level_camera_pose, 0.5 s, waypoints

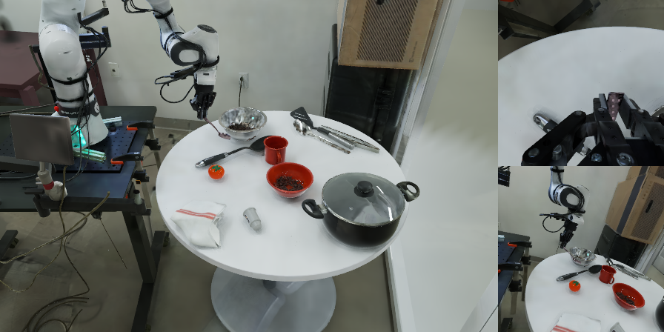R -180 798 1333, -12 99 -4, 59 10 80, 16. Camera 924, 0 62 79, 100 0 0
R455700583488599496559510580016

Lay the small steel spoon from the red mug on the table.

R446723590502600497587500549000
